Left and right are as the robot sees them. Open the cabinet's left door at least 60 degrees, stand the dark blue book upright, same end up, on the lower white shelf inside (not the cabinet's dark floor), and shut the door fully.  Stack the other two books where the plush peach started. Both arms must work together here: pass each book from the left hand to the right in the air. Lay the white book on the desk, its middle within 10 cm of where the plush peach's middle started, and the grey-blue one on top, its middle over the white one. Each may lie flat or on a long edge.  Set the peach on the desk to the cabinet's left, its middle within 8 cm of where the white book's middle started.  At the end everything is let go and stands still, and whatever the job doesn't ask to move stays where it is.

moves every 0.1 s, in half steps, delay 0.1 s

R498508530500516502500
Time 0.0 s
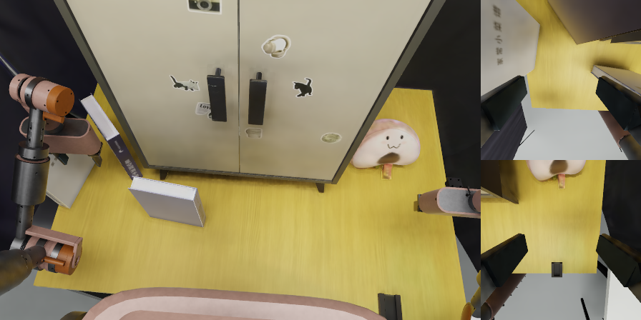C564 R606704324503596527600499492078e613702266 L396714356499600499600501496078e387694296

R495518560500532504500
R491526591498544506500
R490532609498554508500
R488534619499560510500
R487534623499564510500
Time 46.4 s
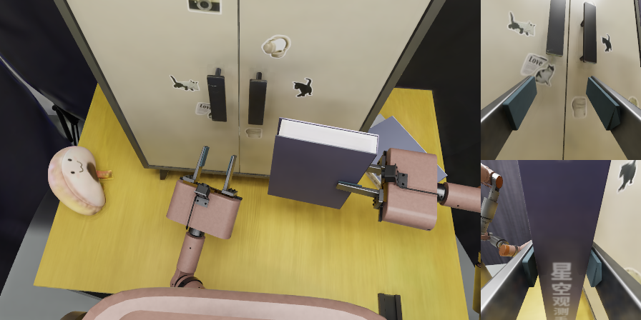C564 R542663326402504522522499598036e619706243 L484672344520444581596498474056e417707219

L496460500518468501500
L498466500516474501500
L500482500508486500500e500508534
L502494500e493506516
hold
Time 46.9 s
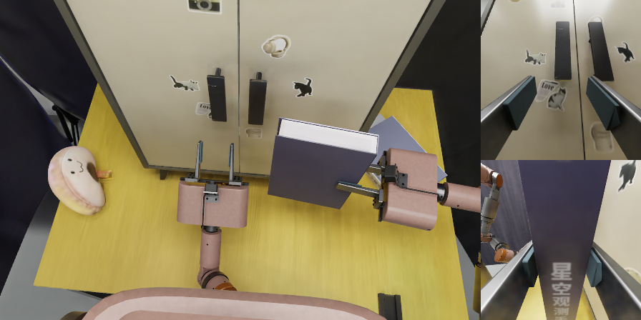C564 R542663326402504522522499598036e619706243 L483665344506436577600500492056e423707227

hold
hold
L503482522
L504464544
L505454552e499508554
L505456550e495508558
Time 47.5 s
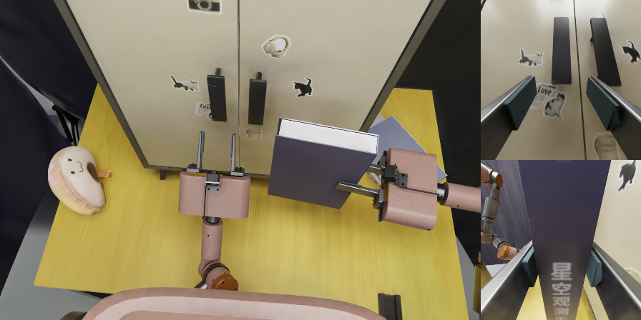C564 R542663326402504522522499598036e619706243 L484660351505436577600500493056e424708232

L506464540
L504470532500502500500
L501484518500502500460e482506535
L498494506500500500460e470508536
L502498500502502500463
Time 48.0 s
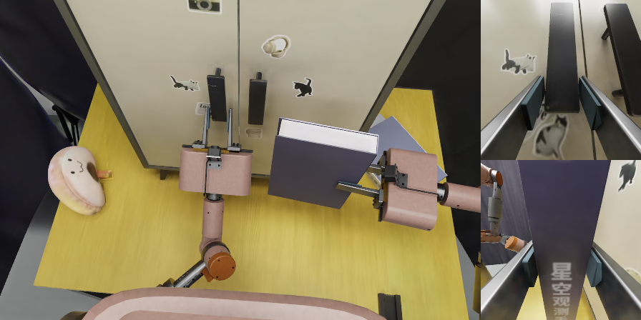C564 R542663326402504522522499598036e619706243 L485654358506436577600500492030e422709241

L502500500500502500470
L500500500500500500470
L500500500500500500470e487502515
Le485504517
hold
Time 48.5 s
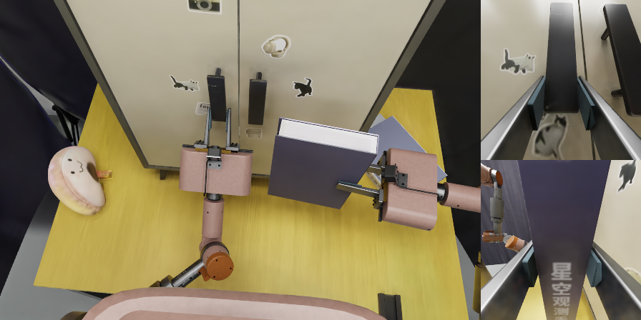C564 R542663326402504522522499598036e619706243 L485654358506436577600500492030e419710244

hold
hold
L495500476500512500490
L490500456500524500490
L476498431500538500490
L465500416500548500490e343504480
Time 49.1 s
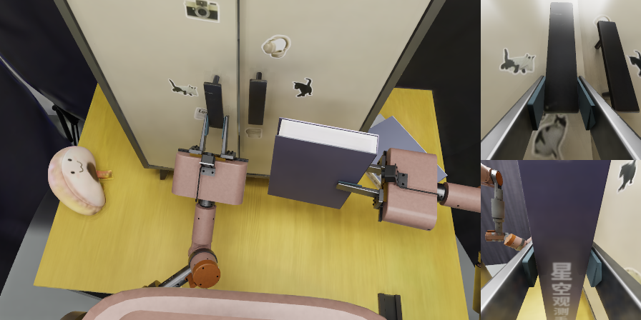C564 R542663326402504522522499598036e619706243 L482654350519436575597500476030e403710243

L453502412500554500490e321488492
L445504413500556502490
L435500417500556502490
L428500424500556502490e312426536
L422502434500556502490e326404541
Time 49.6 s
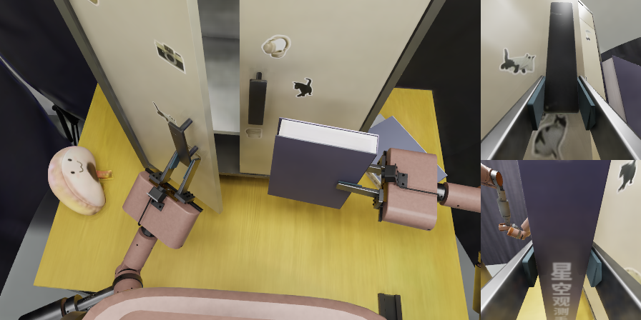C564 R542663326402504522522499598036e619706243 L469654330549436559577500436030e362703245

L417504442502556502490
L409504451502556502490
L406506459500556504490e387376550
L402502471500556504490e418392536
L401500481502554502490
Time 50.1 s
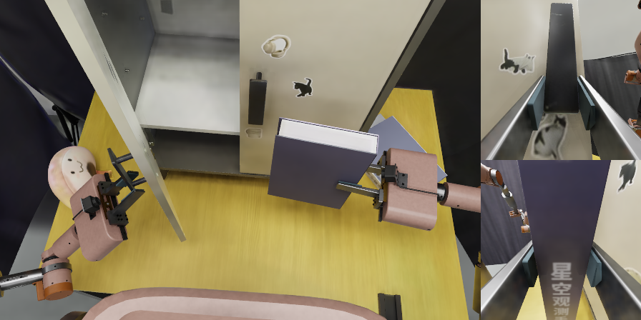C564 R542663326402504522522499598036e619706243 L444654317573436524531500405030e326674259

L413502493502548502490
L426504500500540502490
L444500503500530502490e495484510
L458500506500522502490e500500500
L476498503500510500490
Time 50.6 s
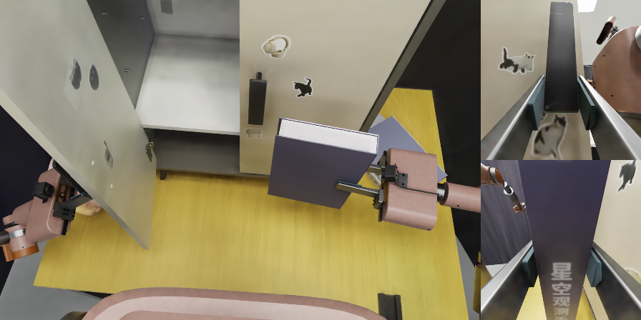C564 R542663326402504522522499598036e619706243 L427655316577437498497500400030e319661266

L492498502
hold
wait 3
R466496508504506506490
R435492516511512511490
R401488517513516517490
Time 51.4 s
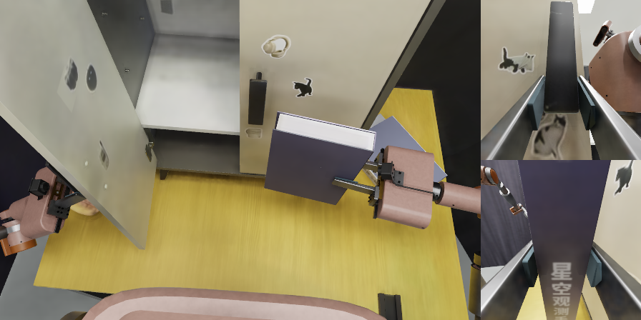C564 R536662329404500526526495596036e611708241 L426655316577437497496500400030e319661266

R385484522515520519490
R381480524513522519490
R379476527511524517490e362504457
R381474526509524514490e376494465
R379472528505524514490
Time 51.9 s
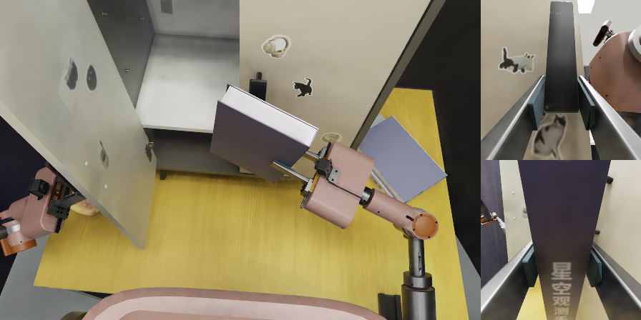C564 R510657336412483544546489588036e585711233 L426655316577437497496500400030e319661266

R385474528501524510490
R389472530496524506490e423484492
R405470525494522500490e442484505
R417470518494520496490
R433470522492520494490
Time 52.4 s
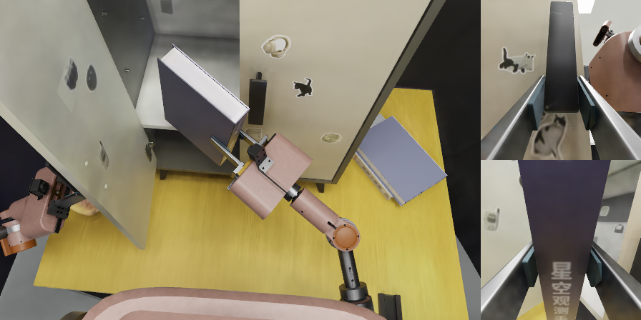C564 R483651344425480563565493576036e563707230 L426655316577437497496500400030e319661266

R443472521488518495490e493498554
R445472521491518490490e512504583
R447470523493518488490
R449474527493520488490
R452474531493520488490e516474651
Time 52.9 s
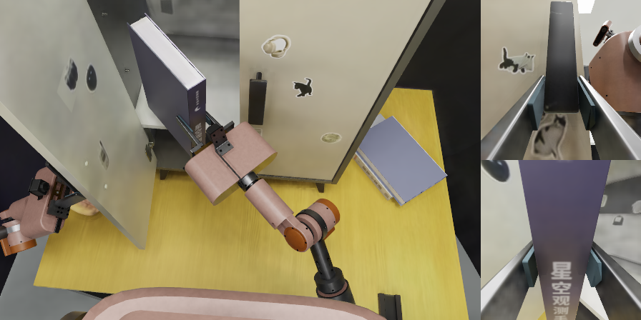C564 R468646352438495578578504562036e558703249 L426655316577437497496500400030e319661266

R460486542495522486490e521458665
R471496554497524486490
R487514561499520488490
R502526568502516492490e516468567
R496526574502510498490e513468563
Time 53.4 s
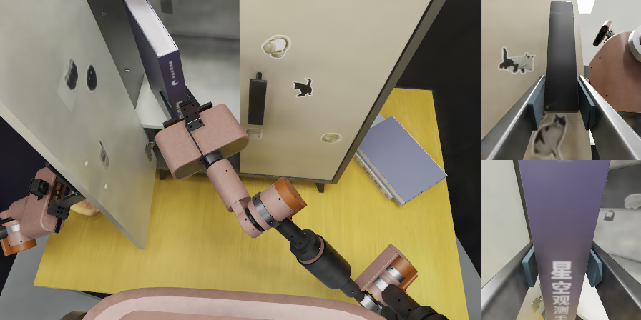C564 R463648366453504588588502547036e561694279 L426655316577437497496500400030e319661266

R482518577502506496490
R478518567
R475520553
R482524535
R489526523
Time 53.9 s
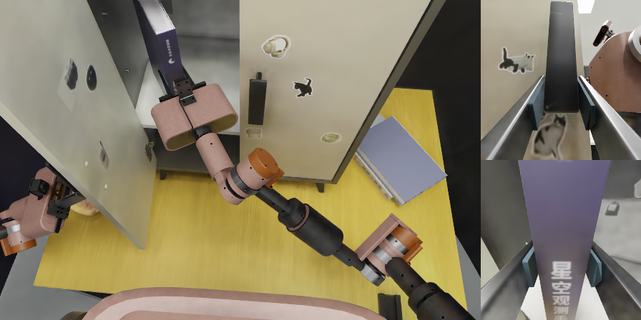C564 R458655382456504590590500544036e562687290 L426655316577437497496500400030e319661266

R495522510e517490519
R498520504e519490521
R500510500
hold
hold
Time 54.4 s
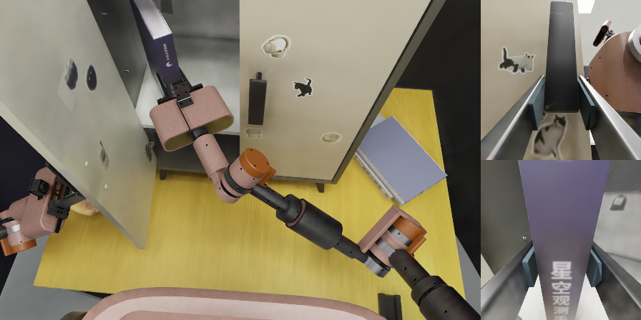C564 R457658382456504590590500544036e564685293 L426655316577437497496500400030e319661266

hold
R500500502502500500527
R500500502502500500527
R500500500500500500519
hold
hold
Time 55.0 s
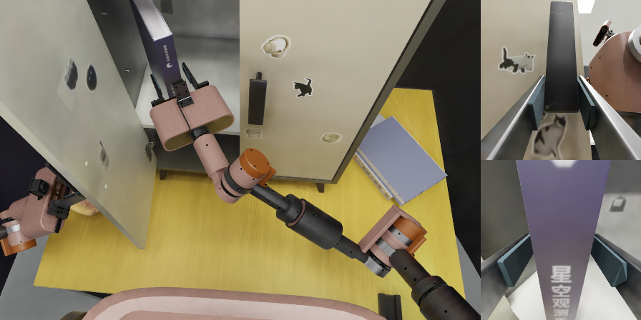C564 R457658383456503590590500544062e565687291 L426655316577437497496500400030e319661266

hold
R514500467
R529502434
R527520400498496506500
R524538379497496510500
R508570379495494512500
R494590390493490516500
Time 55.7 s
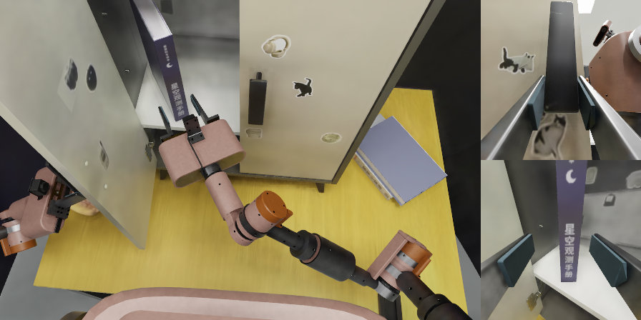C564 R462664358453501588588507547062e574697279 L426655316577437497496500400030e319661266

R536596424493488512500
R584592457494488506500e614546422
R620578488498492498500e637532435
R632566497500494494500
R638556497504496492500
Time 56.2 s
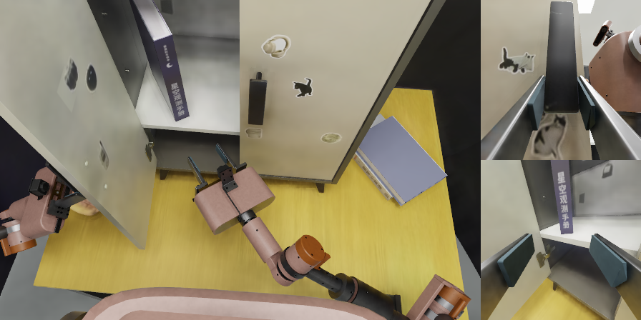C564 R482685347445502583583512555062e598707259 L426655316577437497496500400030e319661266

R640554493505498490500e639492438
R633554487505498488500e624486425
R633554485505500488500
R609542486505500490500
R591534487503500490500
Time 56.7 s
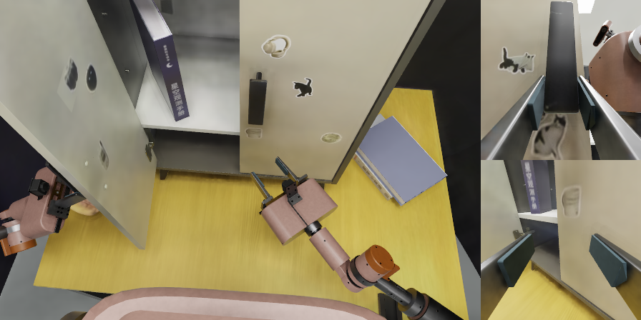C564 R515697344444503583583502556062e627704247 L426655316577437497496500400030e319661266

R548518493
R514506499e507498484
Re495502490
hold
hold
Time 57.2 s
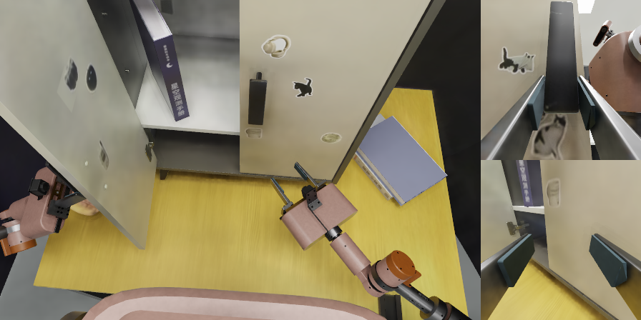C564 R521699343444503582582499557062e635701241 L426655316577437497496500400030e319662265

hold
L522500499500488498490
L546500498502476498490
L574498500500460500490
L592498503500450500490
L601502513498444500490
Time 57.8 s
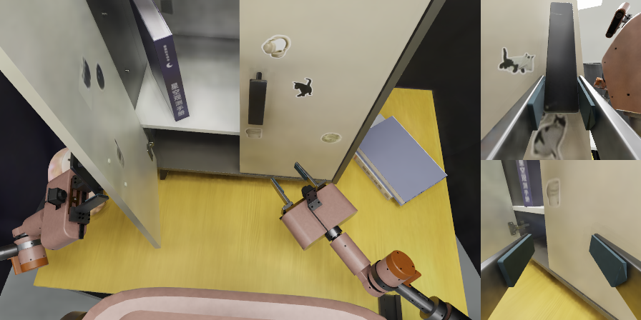C564 R521699343444503582582499557062e635701241 L440655316575436517522500402030e327673257

L599498523500444498490e603630400
L596498535500444498490e640640392
L595496547500440498490
L589496557500440498490
L582494566500440498490
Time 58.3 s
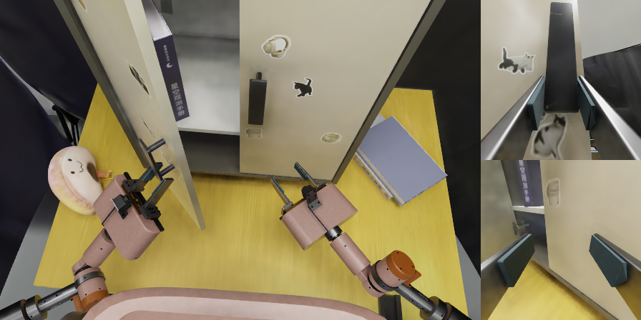C564 R521699343444503582582499557062e635701241 L465654326557436552568500426030e361700235

L574498576500440498490
L567498583500440498490
L555496585500444498490
L547498584500448500490
L534498572500458500490
